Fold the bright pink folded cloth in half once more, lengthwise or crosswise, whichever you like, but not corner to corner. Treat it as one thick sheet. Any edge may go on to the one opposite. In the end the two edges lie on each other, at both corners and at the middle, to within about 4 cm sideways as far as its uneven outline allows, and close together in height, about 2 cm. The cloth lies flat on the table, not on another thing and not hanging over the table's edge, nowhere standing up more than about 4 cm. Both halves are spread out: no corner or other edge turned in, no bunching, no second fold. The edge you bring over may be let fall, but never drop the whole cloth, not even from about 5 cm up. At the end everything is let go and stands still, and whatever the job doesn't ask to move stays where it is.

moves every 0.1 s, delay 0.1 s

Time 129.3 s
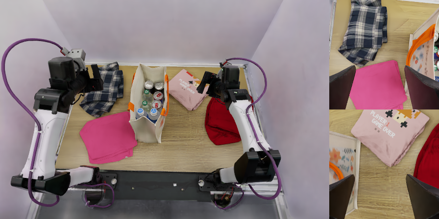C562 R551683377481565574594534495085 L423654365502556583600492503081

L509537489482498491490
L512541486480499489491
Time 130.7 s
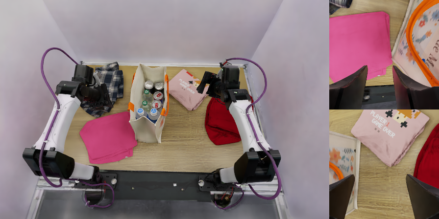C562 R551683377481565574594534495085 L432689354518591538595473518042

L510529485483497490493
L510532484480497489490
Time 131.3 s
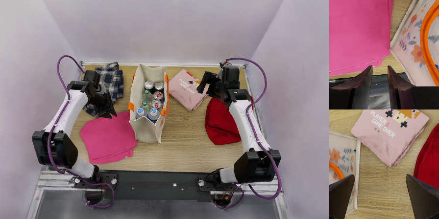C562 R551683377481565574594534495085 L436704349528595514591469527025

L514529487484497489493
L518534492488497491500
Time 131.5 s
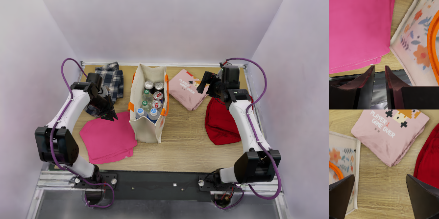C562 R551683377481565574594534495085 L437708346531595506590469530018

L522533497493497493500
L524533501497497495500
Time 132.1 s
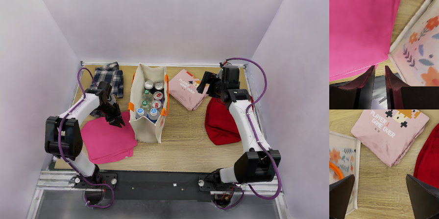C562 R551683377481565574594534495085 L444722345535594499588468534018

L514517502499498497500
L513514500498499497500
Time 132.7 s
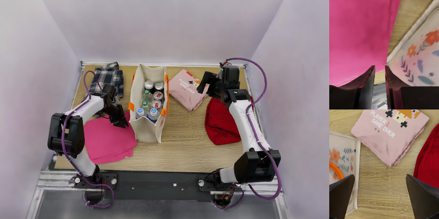C562 R551683377481565574594534495085 L447728346535594500588467535018

L510509498498499498500
L508506497497499498500
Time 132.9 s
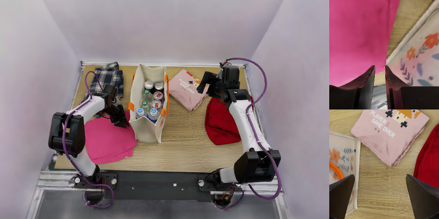C562 R551683377481565574594534495085 L448730346535594501588467535018

L505504497497499498500
L503502497497499498500
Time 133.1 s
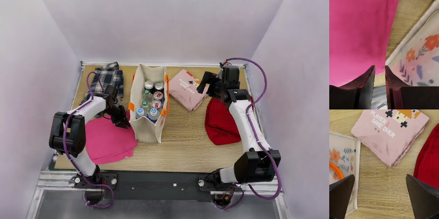C562 R551683377481565574594534495085 L449731346535594500588467535018

L503501497498499498500
L503501497498499498500
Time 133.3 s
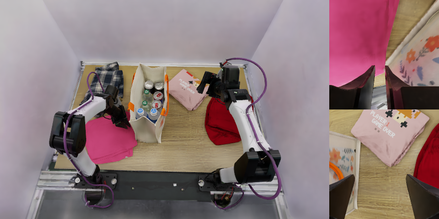C562 R551683377481565574594534495085 L449731346535594500588467535018

L503500497498499498500
L503500497498499498500
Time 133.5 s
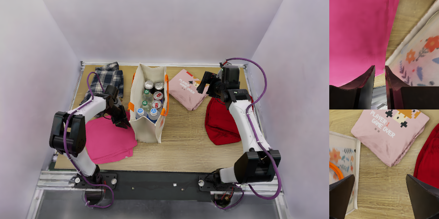C562 R551683377481565574594534495085 L449731346535594500588467535018

L502500497
L502501497
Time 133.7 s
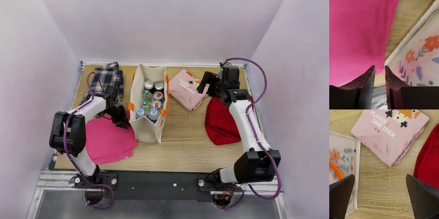C562 R551683377481565574594534495085 L449731346536593500587466535018

L501501498
hold
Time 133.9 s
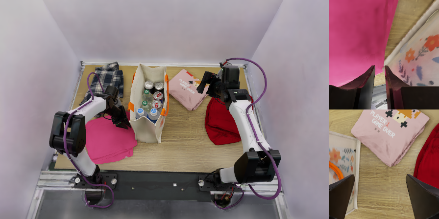C562 R551683377481565574594534495085 L450731346537593499587466536018

hold
hold
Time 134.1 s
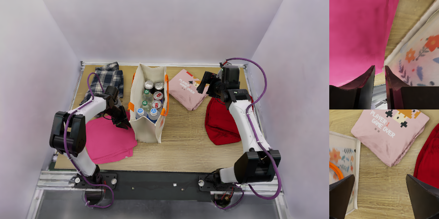C562 R551683377481565574594534495085 L450731345537593499587466536018

hold
L505505502
L509509504
L511510504
L510511505
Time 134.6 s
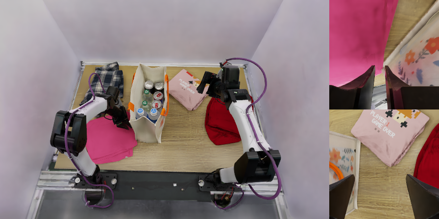C562 R551683377481565574594534495085 L451733345537593498587466536018

L508510506
L506510506
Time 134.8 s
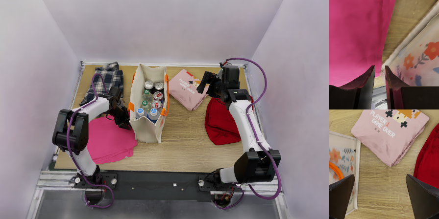C562 R551683377481565574594534495085 L453734346537593498587466536018

L504509504
L503508503
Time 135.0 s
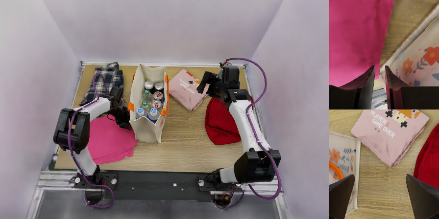C562 R551683377481565574594534495085 L454736346537593498587466536018

L501508503
L501510503
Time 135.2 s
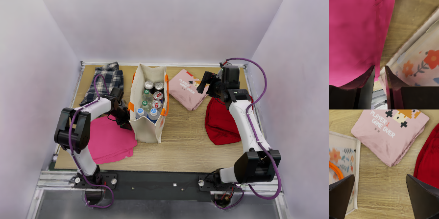C562 R551683377481565574594534495085 L454736346537593498587466537018

L501510503
L500510503
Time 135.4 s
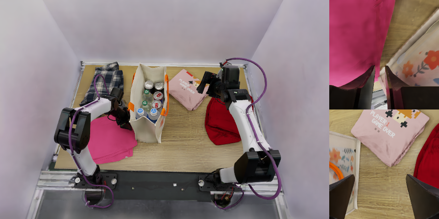C562 R551683377481565574594534495085 L454736346538593498586466537018

L500510503
L499510503
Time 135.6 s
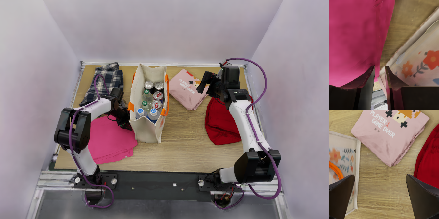C562 R551683377481565574594534495085 L454736346538592498586465537018

L499510503
L499510503
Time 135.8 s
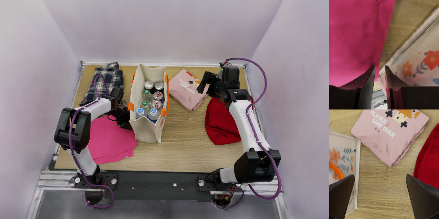C562 R551683377481565574594534495085 L455736346538592498586465537018

L498509503
L498509503
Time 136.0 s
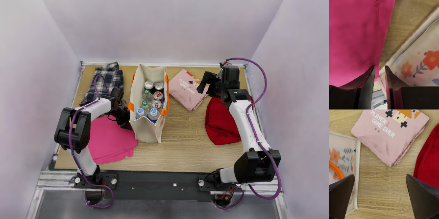C562 R551683377481565574594534495085 L455737346539592498586465537018

L498509503
L498509503
L498509503
L497509503
L498509503
L498509503
L498509503501501502483
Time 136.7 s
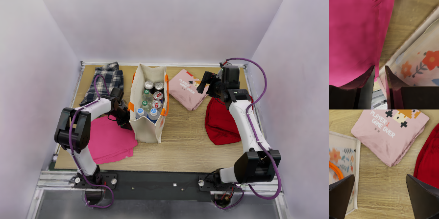C562 R551683377481565574594534495085 L455737346539592498586464537018

L497509502501501503483
L497509503501501502490
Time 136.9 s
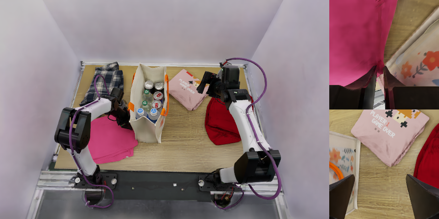C562 R551683377481565574594534495085 L455737346539592498586464537011

L497508502501500503491
L497508502501500503491
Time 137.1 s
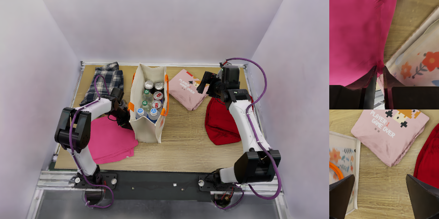C562 R551683377481565574594534495085 L455737346540592498586464537011

L496508502501500503491
L491490500503502504491
L487471497505503504491
L481454495507504505491
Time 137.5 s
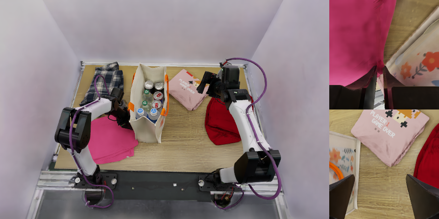C562 R551683377481565574594534495085 L455737346539592498586464537011

L476437492508505505491
L471427491509505504491
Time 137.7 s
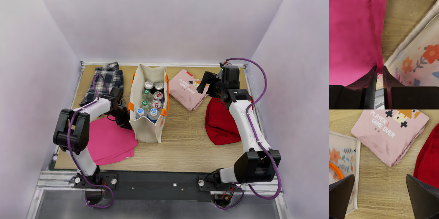C562 R551683377481565574594534495085 L453733345537593499587465534010

L468425492509505504492
L475444493507504503492
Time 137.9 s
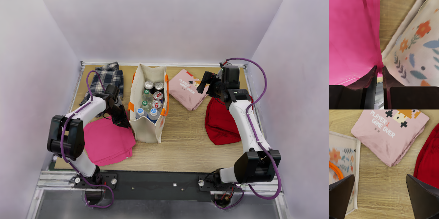C562 R551683377481565574594534495085 L450724345536593502588465532009

L484462494504504502492
L492478495503504501493
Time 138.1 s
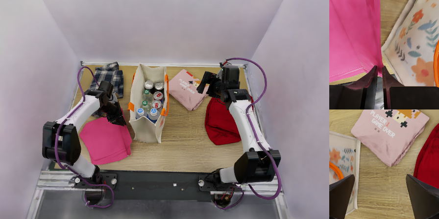C562 R551683377481565574594534495085 L446717344535594505589465530009

L494483497502503501493
L495483500503502501493
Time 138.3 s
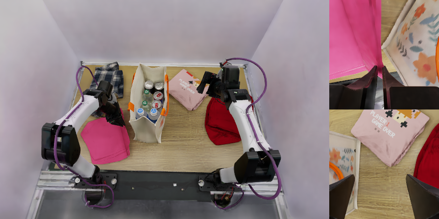C562 R551683377481565574594534495085 L446717343534594504589466529009

L495483501503501500493
L496484502504501500493
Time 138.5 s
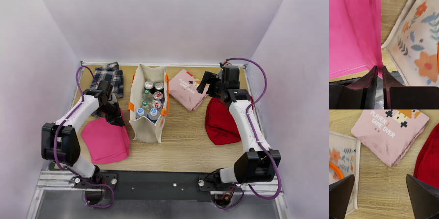C562 R551683377481565574594534495085 L445716343534594503590467528009

L497487503504500500493
L499491502503500500493
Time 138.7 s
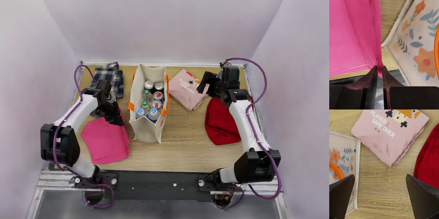C562 R551683377481565574594534495085 L444714343534594504590467528009

L500496503
L500501502
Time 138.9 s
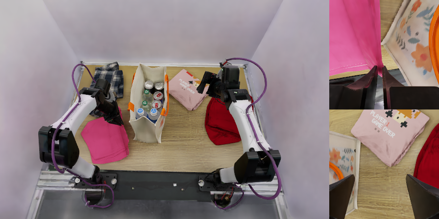C562 R551683377481565574594534495085 L444712343534594505590466527009

L500502502
L500502502
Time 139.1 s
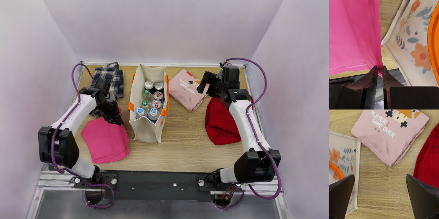C562 R551683377481565574594534495085 L444712343534594505590466527009

L500502502
L500502502
L500502502
L501502502
L501502502
L501502502
L501502502
L501502501
L486490495501501500492
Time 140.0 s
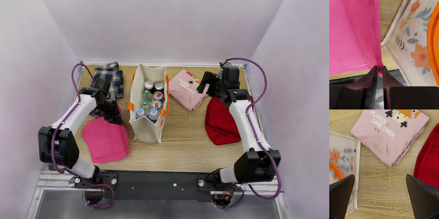C562 R551683377481565574594534495085 L444712343534594506590466527009

L471479490502503501492
L459473485503503501492
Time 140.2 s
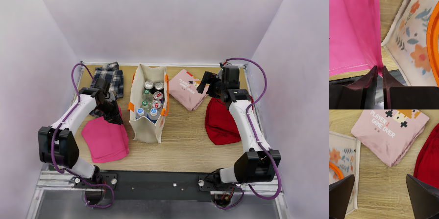C562 R551683377481565574594534495085 L443712343534594506590466527009

L456467481503504501492
L465471479503506501492
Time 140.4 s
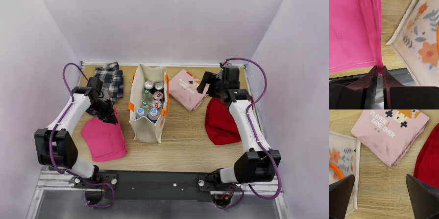C562 R551683377481565574594534495085 L436709343533594508590466528009

L466477478502507500492
L465482478500506500492
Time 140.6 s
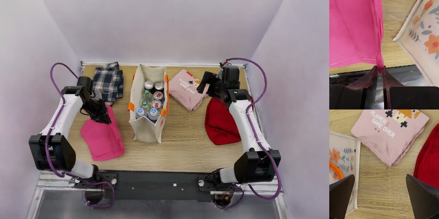C562 R551683377481565574594534495085 L430705342532594510590467527009

L466485478499505499492
L465491478500505499492
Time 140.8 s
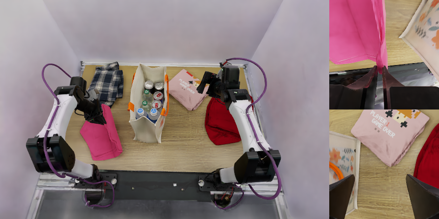C562 R551683377481565574594534495085 L423703340531595510591467526009

L465497477500506499492
L469500478500506498492
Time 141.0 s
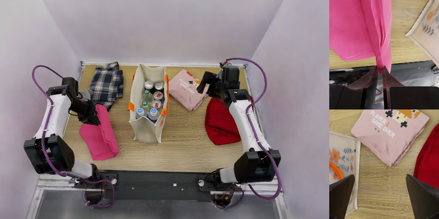C562 R551683377481565574594534495085 L417703338531595510591468526009

L470507478499506499492
L471515478499506500492
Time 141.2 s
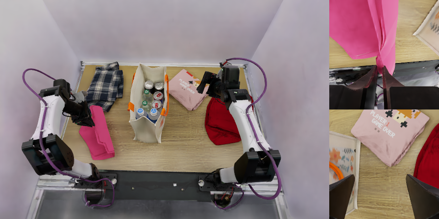C562 R551683377481565574594534495085 L410703337530595510591468526009

L475518479498506500492
L474527478496505501492
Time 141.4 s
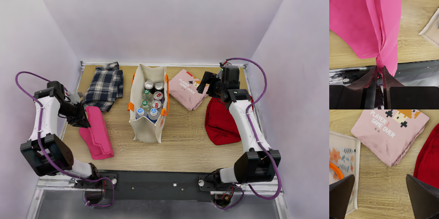C562 R551683377481565574594534495085 L405704335529595511592469524009

L475532480495505502492
L479533481495504501492
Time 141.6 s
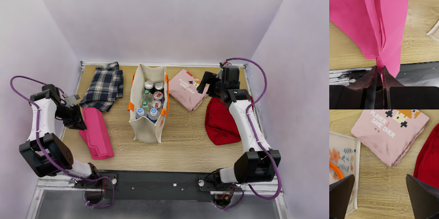C562 R551683377481565574594534495085 L400707333528595512593470523009

L483533483495503501492
L488529485495503501492
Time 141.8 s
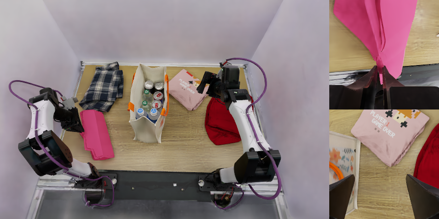C562 R551683377481565574594534495085 L396711332526596510593472523009

L491527488496503501492
L495520491497502500492
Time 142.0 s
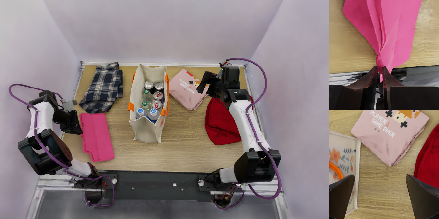C562 R551683377481565574594534495085 L394715331525596508594474522009

L496518491
L497516491
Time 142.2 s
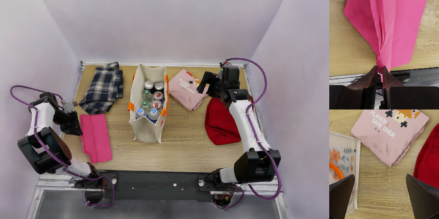C562 R551683377481565574594534495085 L392717330524597508594475522009

L498517490497500498492
L499517490497500498492
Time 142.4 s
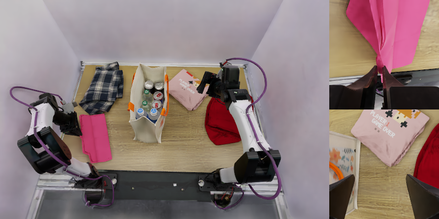C562 R551683377481565574594534495085 L391718330523597508595475521009

L500516490497500498492
L502515490497500498492
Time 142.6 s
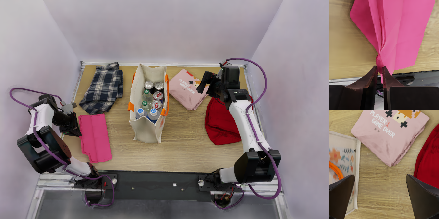C562 R551683377481565574594534495085 L390720330523597509595476521009

L502515490496500497492
L504514490496500497492
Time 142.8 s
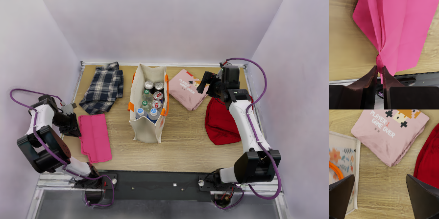C562 R551683377481565574594534495085 L389721330522597509595477521009

L505511490496500496492
L507508490497500496492
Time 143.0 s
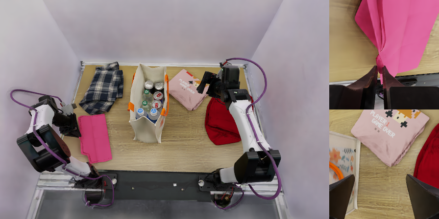C562 R551683377481565574594534495085 L389723330522597509595477521009

L507506490497500496492
L508506490497500496492
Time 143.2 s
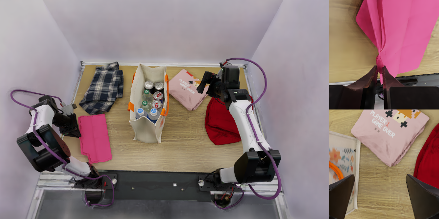C562 R551683377481565574594534495085 L388723330522597509595477521009

L508506490496500496492
L508505490497500496492
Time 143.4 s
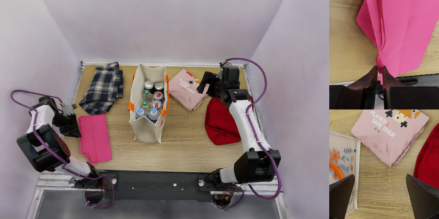C562 R551683377481565574594534495085 L388723330522597508595477521009

L507503493497500497492
L506501494498500497492
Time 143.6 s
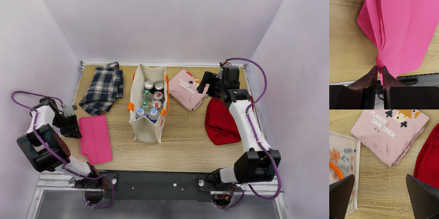C562 R551683377481565574594534495085 L389724329523597507595476522009

L504500497
L504499498
